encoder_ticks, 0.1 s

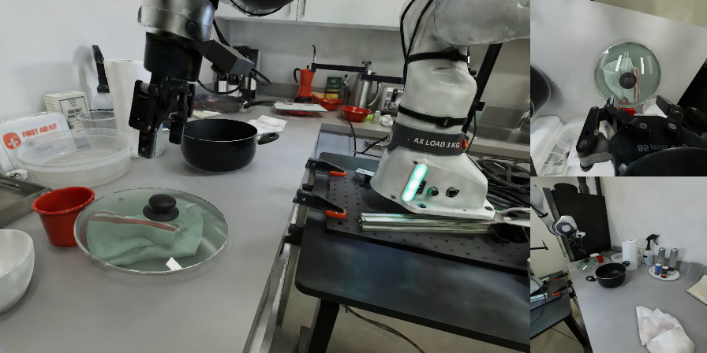R joints 23 3 4 -151 3 166 17, 428 220 190, 15 12 -98, -11 99 11, 89. Camera 181 562 352, 19 -87 -45, -96 -25 7
2309,2084,2089,329,2087,3932,2240,89

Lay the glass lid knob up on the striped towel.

2309,2073,2090,323,2093,3930,2241,89
